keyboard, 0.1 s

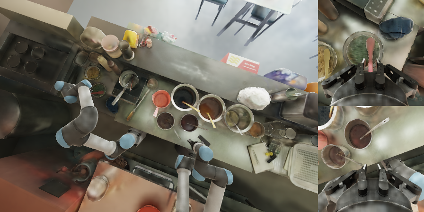R 268 992 -179, -1 100 2, 74 2 -67, 34. L -688 1171 290, 34 94 4, 12 0 -99, 34. Camera 1257, 0 99 13, 100 0 0

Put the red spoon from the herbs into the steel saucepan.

L> d2 f5
